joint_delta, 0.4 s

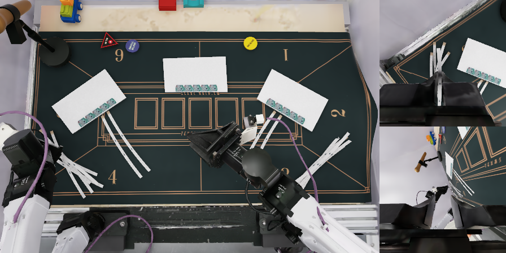R joints 44 71 34 15 -3 100, 252 -2 194, 63 68 -38, -40 -14 -91, 45. L joints 20 66 30 -18 -23 -30, 234 441 75, 38 54 -75, 83 -55 2, 8. Camera 209 17 813, 12 -1 -99, -1 -100 1

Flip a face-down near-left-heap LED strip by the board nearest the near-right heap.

R490506467609419541500 L500501500500499500493
